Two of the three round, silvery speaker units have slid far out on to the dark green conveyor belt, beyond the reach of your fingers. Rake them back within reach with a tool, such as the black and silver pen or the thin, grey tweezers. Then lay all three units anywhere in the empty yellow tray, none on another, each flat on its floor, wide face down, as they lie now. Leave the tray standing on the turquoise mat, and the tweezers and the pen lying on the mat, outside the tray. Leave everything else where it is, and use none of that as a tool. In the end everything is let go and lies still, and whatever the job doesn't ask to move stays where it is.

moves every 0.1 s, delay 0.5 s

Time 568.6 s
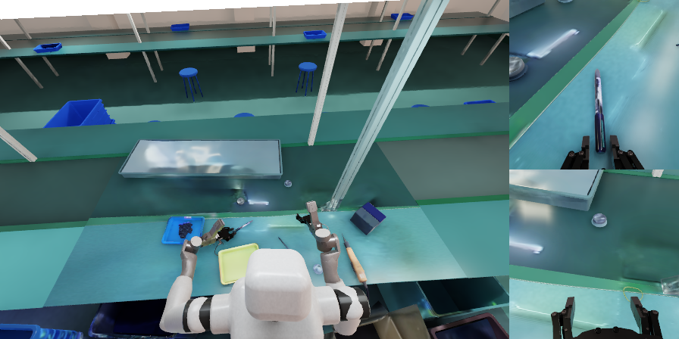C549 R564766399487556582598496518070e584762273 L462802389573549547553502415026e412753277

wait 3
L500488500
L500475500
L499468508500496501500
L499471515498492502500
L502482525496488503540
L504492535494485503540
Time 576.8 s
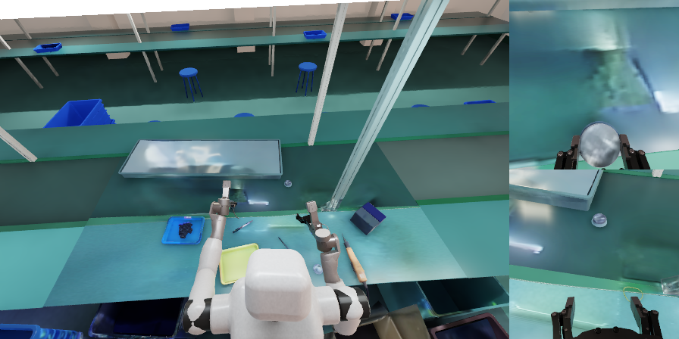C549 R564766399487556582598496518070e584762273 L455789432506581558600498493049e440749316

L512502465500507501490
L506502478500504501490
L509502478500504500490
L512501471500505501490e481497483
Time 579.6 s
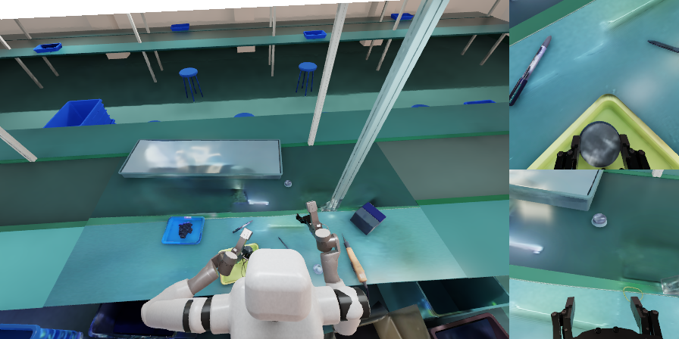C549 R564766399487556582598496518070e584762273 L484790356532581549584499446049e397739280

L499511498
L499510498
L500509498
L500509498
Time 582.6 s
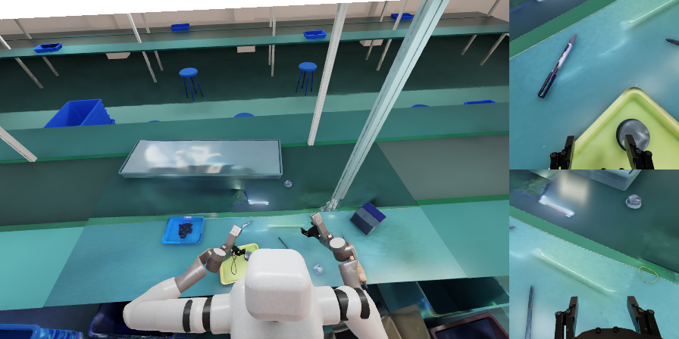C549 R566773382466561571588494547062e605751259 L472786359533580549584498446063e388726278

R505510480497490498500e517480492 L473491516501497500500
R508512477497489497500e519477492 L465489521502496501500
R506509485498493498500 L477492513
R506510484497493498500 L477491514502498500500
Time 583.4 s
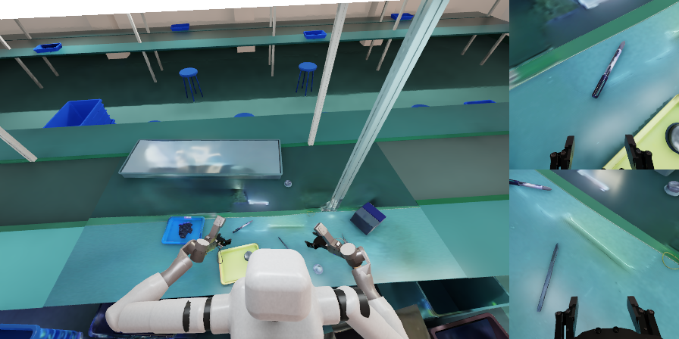C549 R569779368452567557573493568062e617738251 L452781371530579553588499452063e383712275

R505510478498490498500 L473490516501497499500
R508512476497489497500 L466488519502497500500
R508514472496487497500 L470489517502497500500
R509515471496486497500 L476491514502497500500
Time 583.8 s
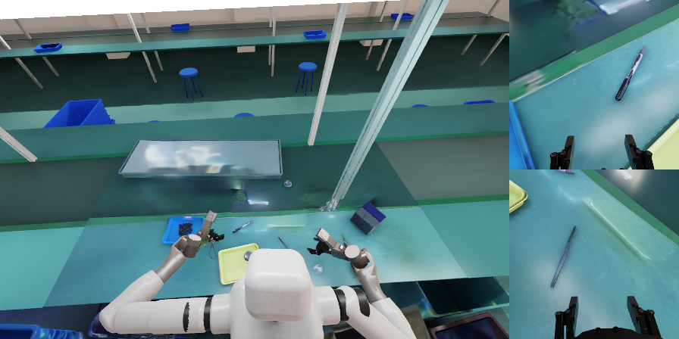C549 R571783359447570548563495578062e621732249 L441778377529578555589499454063e381707274

R508511478497490498500 L485493510
R507509483498492498500 L493495506
R505508483498492498500 L498497503
R505508484498493498500 L500497502
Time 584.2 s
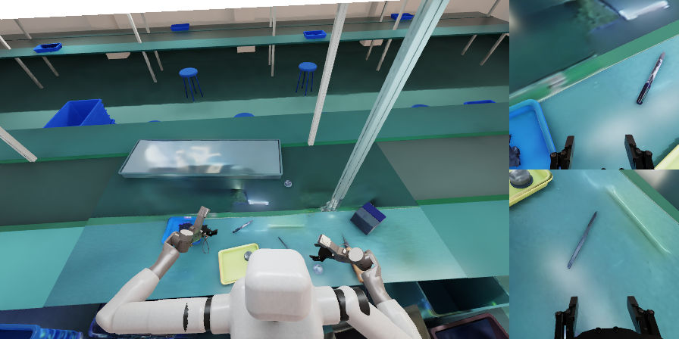C549 R572787350442572537550496587062e624727247 L431775383528578556590499457063e381705274

R504506488498494498500 L500497502
R504505491498495499500e507489504 L500498502
R503504492499496499500e507488504 L500498502
R503505492499497499500 L501498501
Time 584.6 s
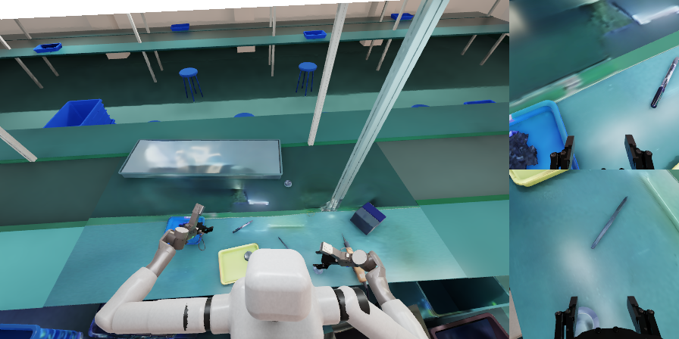C549 R574791341439575525536498593062e626723247 L426774386527577558591499459063e381704274

R502504492499497499500
R502503493499497499500
R502503493499496499500
R502502496e505491504
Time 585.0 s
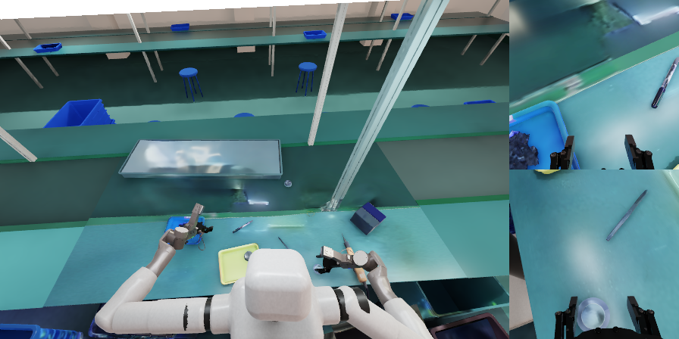C549 R576793337438577518528499596062e628720248 L426774387527577558591499459063e381704274

R502501498e504492503
R501501498
hold
hold
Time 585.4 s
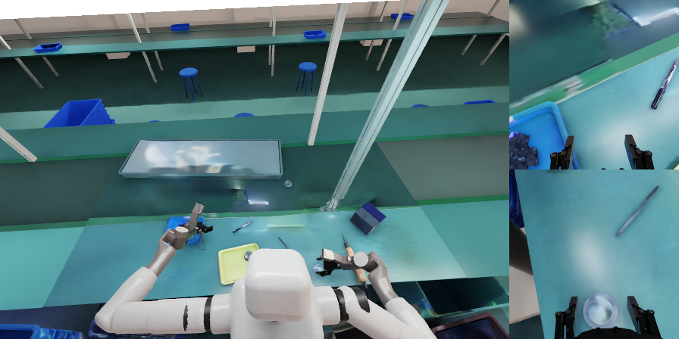C549 R576794334438577515524500597062e629718248 L426773387527577558591499459063e381704274

hold
R502506501
R503510501
R504510501
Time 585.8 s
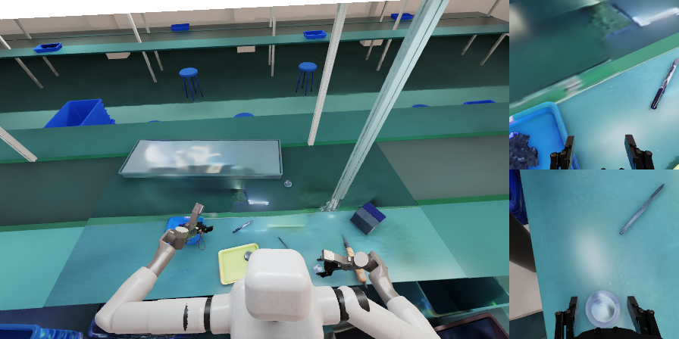C549 R577794333439578513522501598062e631716250 L426773387527577558591499459063e381704274

R502506501
R501505501
R500506501
R500508501
R500508501
R500506501
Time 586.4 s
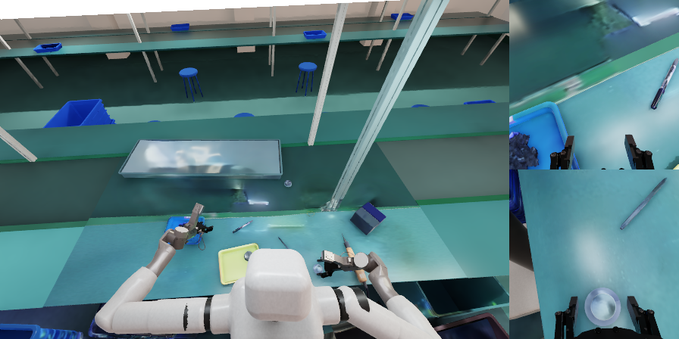C549 R577797333438578513522501598062e631716250 L426773387527577558591499459063e381704274

R500503501
hold
hold
hold
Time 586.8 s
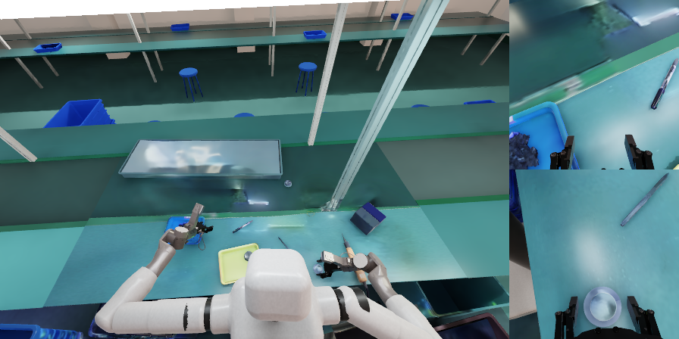C549 R578800333439578513522501598062e631717252 L426773387527577558591499459063e381704274

R501500500500500500460
R500500500500500500460
R500500500500500500460
R501499499500501500468
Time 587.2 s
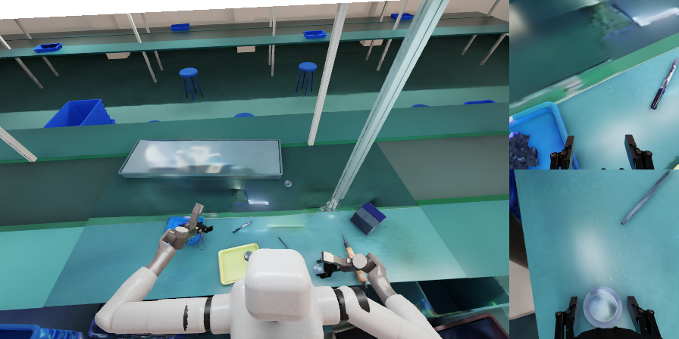C549 R578801333438578513522501598062e631717252 L426773387527577558591499459063e381704274

R501499499500501500467
R500499499500500500467
R500487499
R500475500
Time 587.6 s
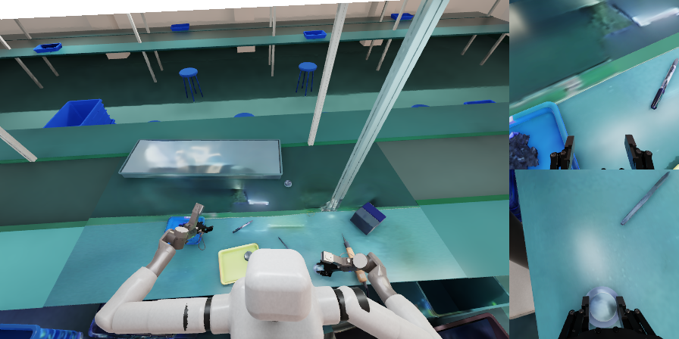C549 R578801333438578513522501598033e631717252 L426773387527577558591499459063e381704274

R488471501
R477473501
R467483501500501501490
R464494502
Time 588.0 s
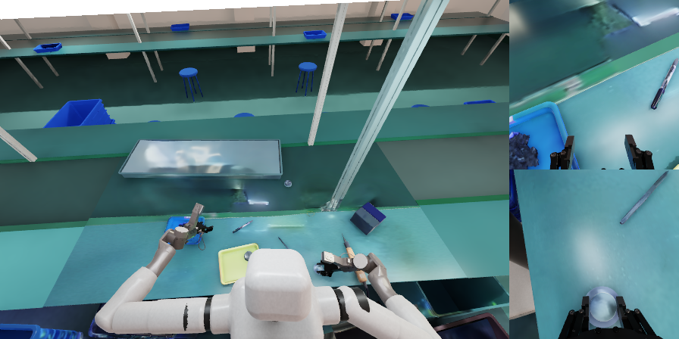C549 R578800333439578513522501598033e631717251 L426773387527577558591499459063e381704274

R461498501
R474498500
R474498500501500501490
R468499502
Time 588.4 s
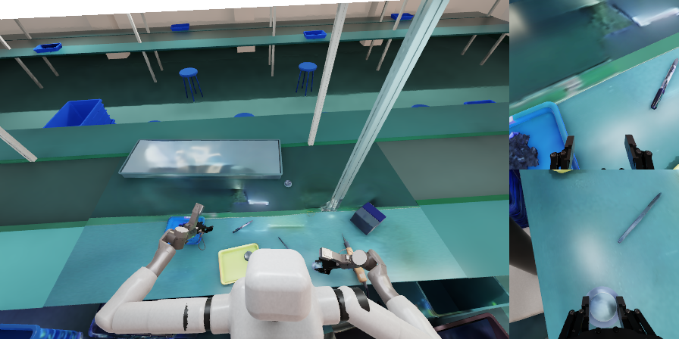C549 R574791334439578514523501597033e631715250 L426773387527577558591499459063e381704274

R461498501500500500490e505505526
R474497502e503503520
R474497501
R468498503500501501490
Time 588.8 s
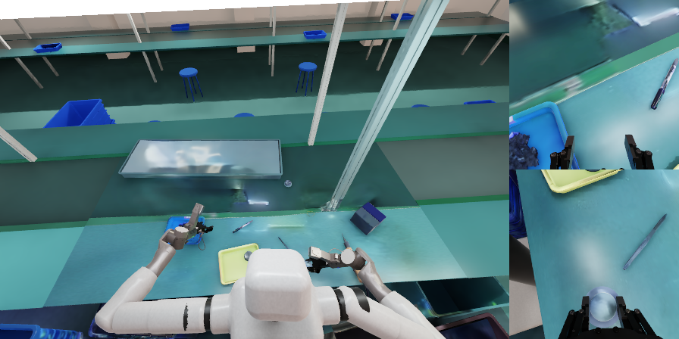C549 R560790335439578515524500597033e632717255 L426773387527577558591499459063e381704274

R461497502
R473496503
R472495503
R467498502501501500490
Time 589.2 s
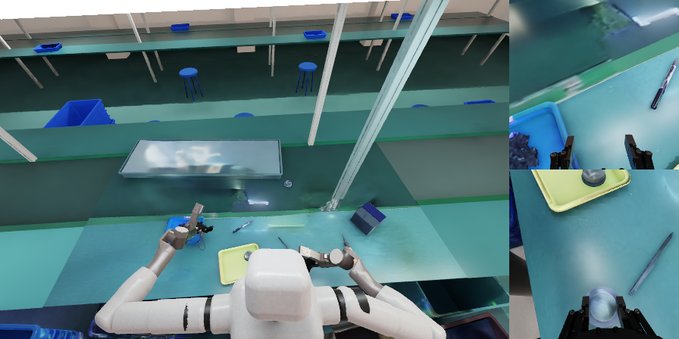C549 R548790336440578516526501597033e633719262 L426773387527577558591499459063e381704274

R459496501
R471495501
R472495501501501502490
R467498500
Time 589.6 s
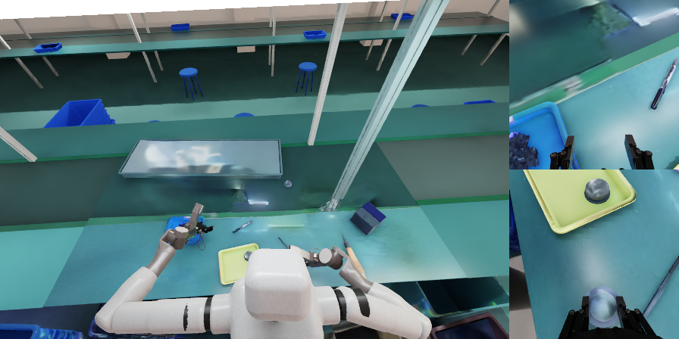C549 R538790337439578516526501597033e631726267 L426773387527577558591499459063e381704274

R459496497
R472496500
R473497499500501501490
R468499498
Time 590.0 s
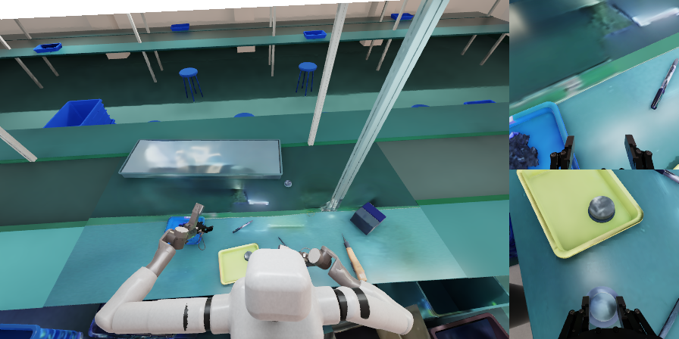C549 R525790338440578517528500596033e624738273 L426773387527577558591499459063e381704274

R459497495
R473497498
R473497497500501501490
R468499497
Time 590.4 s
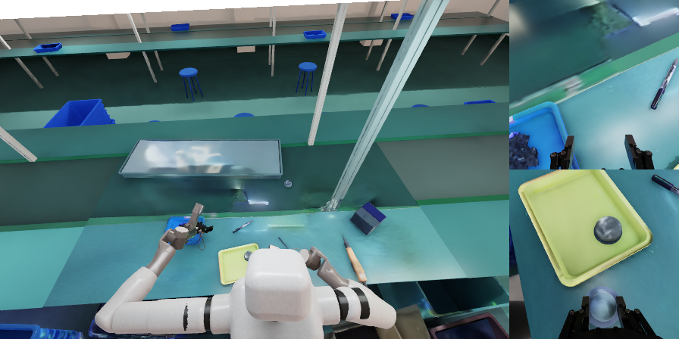C549 R513790338440578518529500596033e615747277 L426773387527577558591499459063e381704274

R460497493
R474497496
R473498496500501501490
R468499497
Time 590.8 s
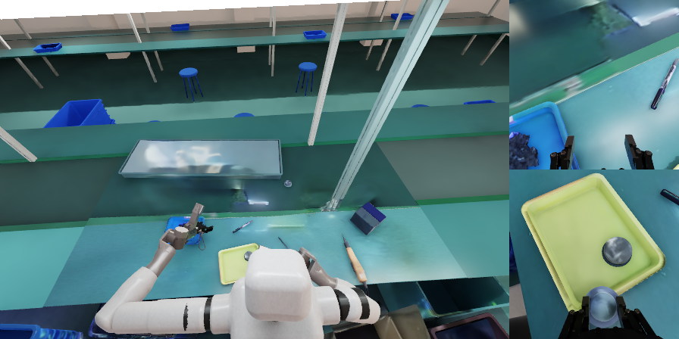C549 R502790338441578519530500595033e606754282 L426773387527577558591499459063e381704274

R462498493
R475498497500501501490
R481505496e477506487
R483512495
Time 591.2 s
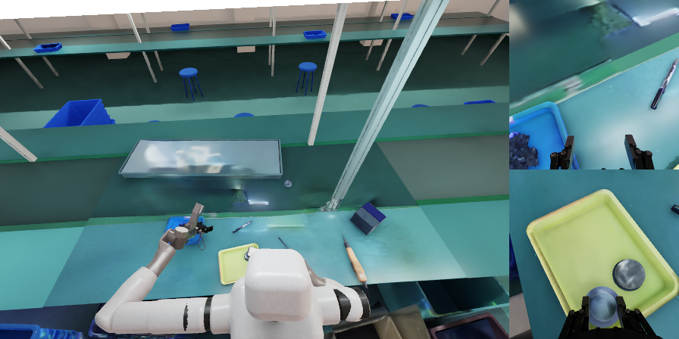C549 R490790337441578520532500595033e595759285 L426773387527577558591499459063e381704274

R484513495
R489510496
R494509498
R498508498
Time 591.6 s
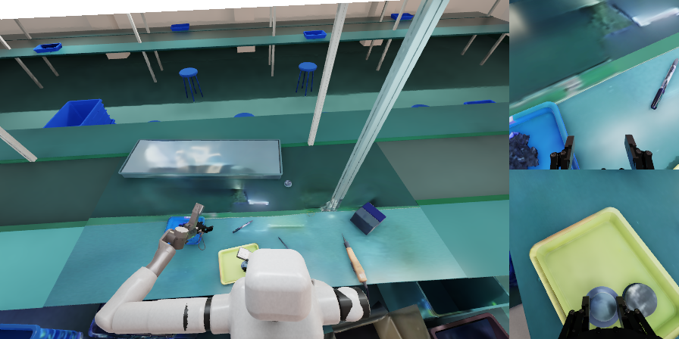C549 R479790336441578521533499594033e584762284 L426773387527577558591499459063e381704274

R499508499e496501489
R500508500e496501489
R499507498
R500507499
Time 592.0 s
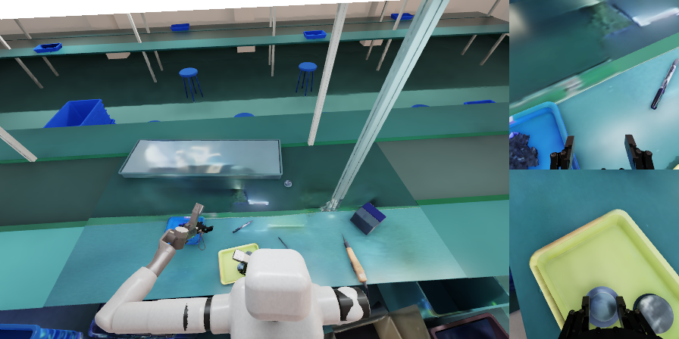C549 R474794335441578521533500594033e579763282 L426773387527577558591499459063e381704274

R499506500
R500504500499501500515
R499501499499501500515
R499499499500500501512
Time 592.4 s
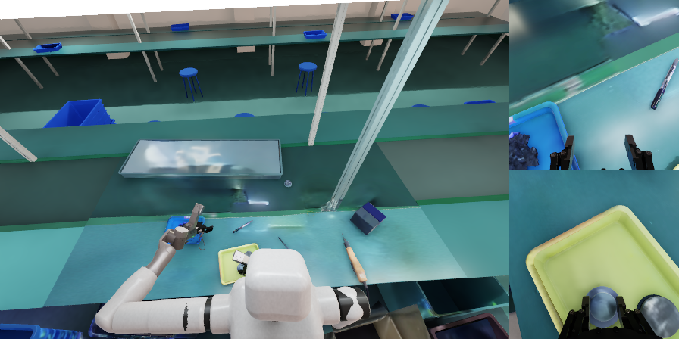C549 R473798335441578521533500594033e578764279 L426773387527577558591499459063e381704274

hold
hold
hold
hold
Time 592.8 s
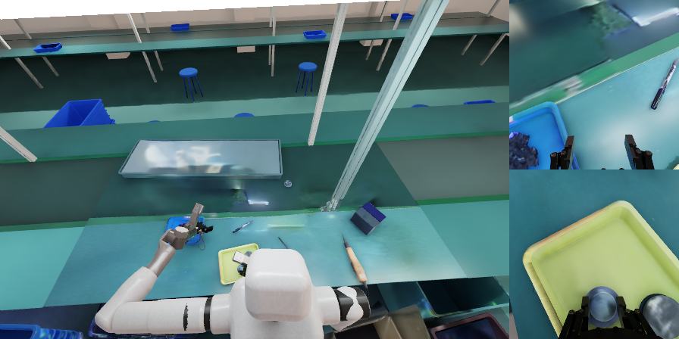C549 R473800335441578521533500594039e577764278 L426773387527577558591499459063e381704274

hold
hold
hold
hold
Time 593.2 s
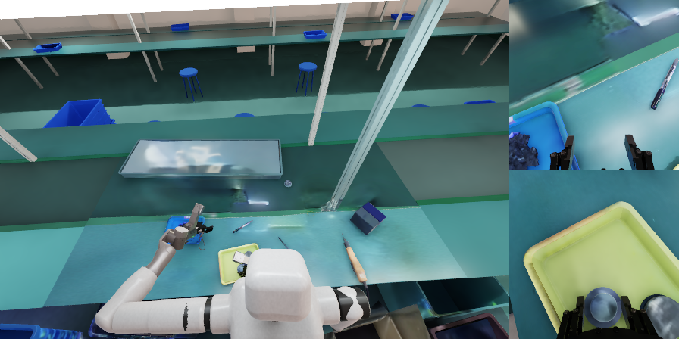C549 R473800335440577521533500594046e578764278 L426773387527577558591499459063e381704274

R500488500
R500476500
R512472506502503502500
R524476510503506503500
R534490511503509503500
R535499510503509504500e518493460
R537505507502509504500e517491457
R525505503500506502500
R525504503500506502500
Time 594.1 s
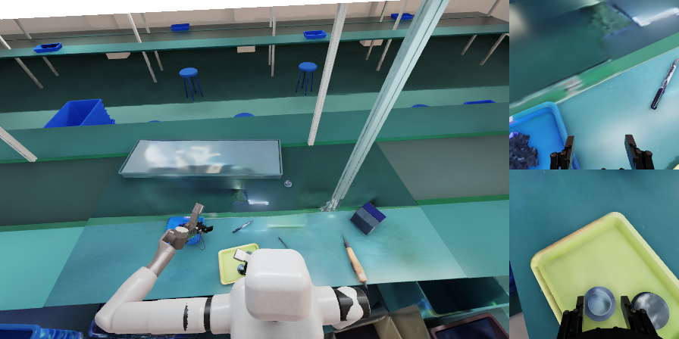C549 R475792336439576522535500594046e578764279 L426773387527577558591499459063e381704274

R530501508502508504500
R538505508502509503500
R526505504501506501500
R526504503501506501488
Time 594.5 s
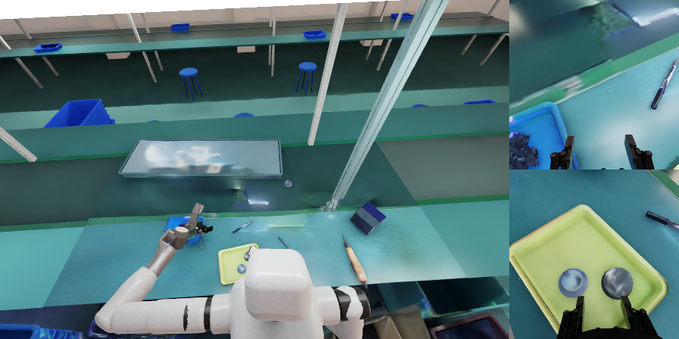C549 R489789340439571534547498588046e586760264 L426773387527577558591499459063e381704274

R530501506502507504488
R538505506502509503492
R527505503501506501500
R526504501501505502500
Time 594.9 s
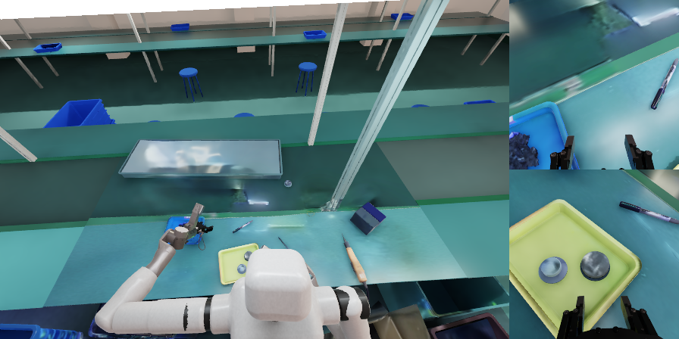C549 R501790343440567543556498583046e591756253 L426773387527577558591499459063e381704274

R531502504502507503500
R539506504502509502500
R525504502501506502500
R526505501500506502500
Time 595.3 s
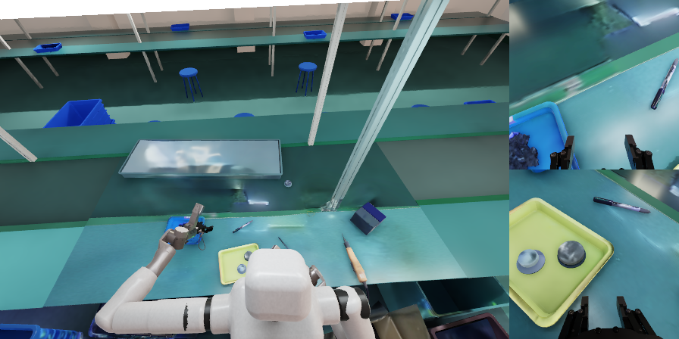C549 R513790345441563551564497577035e594750243 L426773387527577558591499459063e381704274

R532503504502507503500
R538505504502508502500
R526505501501506502500
R522505501501505502500
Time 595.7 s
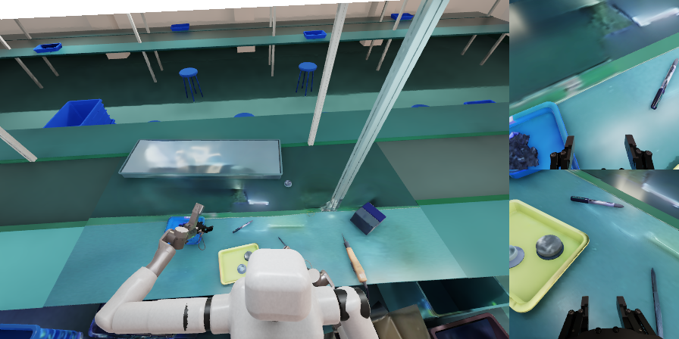C549 R524790347444558559571498570035e596744236 L426773387527577558591499459063e381704274

R522504501501505502500
R522505501500504501500
R517504501500503501500
R514503501501503501500
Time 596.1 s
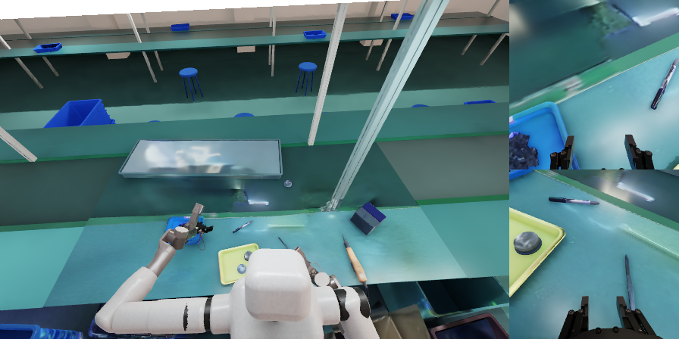C549 R536791348447554566577499563035e596739230 L426773387527577558591499459063e381704274

R509503500
R505506500
R502507500
R502508500500501500500
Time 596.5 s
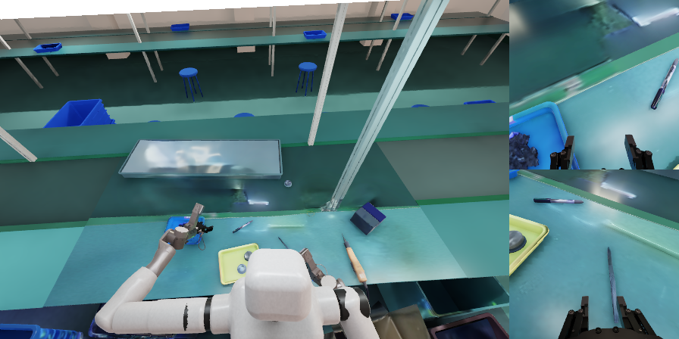C549 R544792349450551570581500558035e596736227 L426773387527577558591499459063e381704274

R502507500
R501508500
R501506501
R500503501
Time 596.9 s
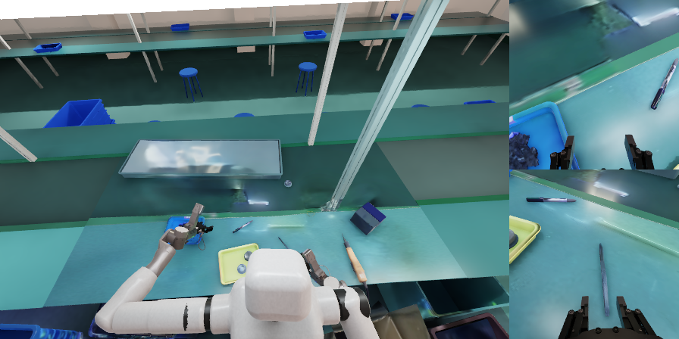C549 R547793349451550571582500557035e596735226 L426773387527577558591499459063e381704274

hold
hold
hold
R499502502
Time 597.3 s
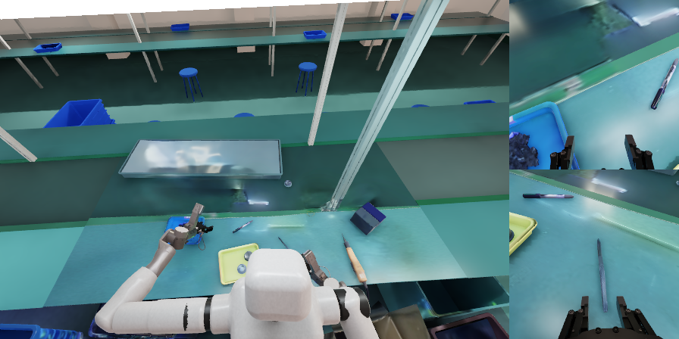C549 R549796349452550572583500556035e595736227 L426773387527577558591499459063e381704274

R498504505500499501500
R498504505
R499503505500498500500
R499504505
R499504505500498500500
R499505503
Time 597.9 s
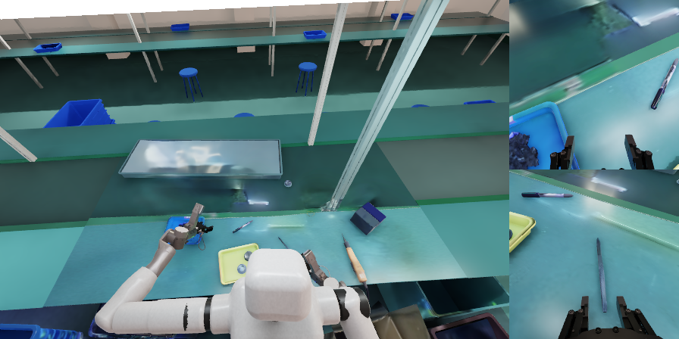C549 R548797350451550572583500556035e595737227 L426773387527577558591499459063e381704274

R500506503
R499505502
R499505501
R500506501
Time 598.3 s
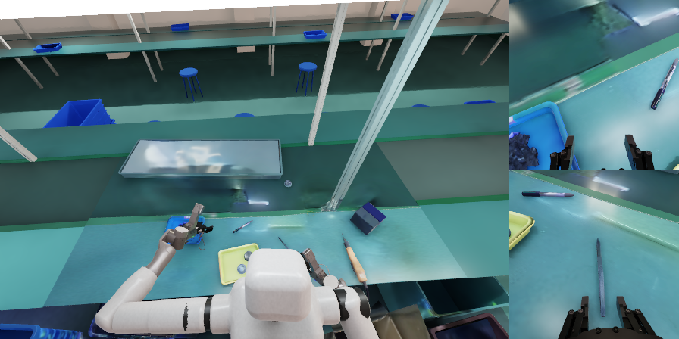C549 R548798352450550570581501558035e596739230 L426773387527577558591499459063e381704274

R500507500
R500507500
R500507500
R500506501
